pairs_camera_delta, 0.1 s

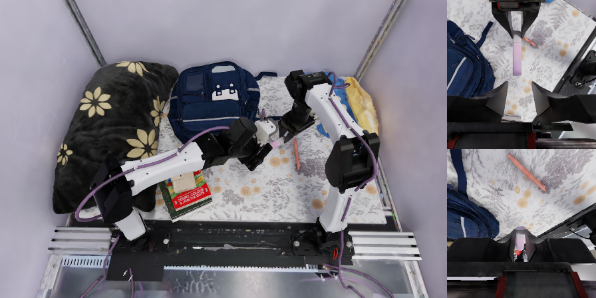R 217 -42 937, 4 48 88, 57 71 -42, 23. L 107 15 874, 66 -4 75, 55 71 -44, 56. Camera 946, -2 -51 -86

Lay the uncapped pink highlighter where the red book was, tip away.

R: position x=-2 y=+9 z=-4 rotation rx=-1.5 ry=+1.5 rz=-0.3 grip=-23 | L: position x=+9 y=-7 z=-3 rotation rx=+1.4 ry=+1.6 rz=-1.5 grip=-1
